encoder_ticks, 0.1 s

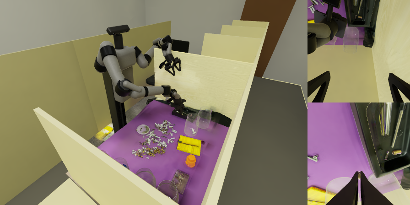R joints -49 16 -71 -89 -55 -2 -65, 463 86 75, 30 11 -95, 28 94 20, 3. L joints 46 105 106 -139 8 -43 -80, 360 172 343, 57 3 -82, -2 100 3, 89. Camera 785 -761 769, -46 69 -56, 83 56 0
1488,2226,1239,1033,1422,2026,1308,3,2570,3247,3260,471,2140,1560,1138,89

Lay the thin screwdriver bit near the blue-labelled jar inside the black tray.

1517,2096,1269,1166,1390,1981,1335,0,2570,3247,3260,471,2140,1560,1138,89
